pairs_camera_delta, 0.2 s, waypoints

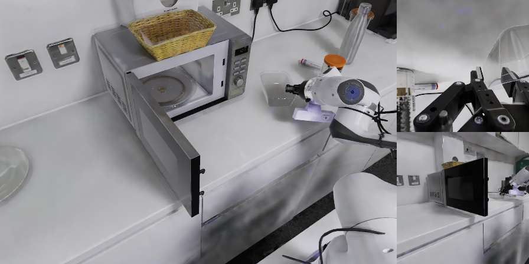R 353 -159 1145, -16 -15 97, -98 -7 -17, 31. Camera 741, 0 -70 -71

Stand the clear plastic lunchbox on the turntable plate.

position x=+0 y=-4 z=+7 rotation rx=+0.2 ry=-0.4 rz=+0.5 grip=-31
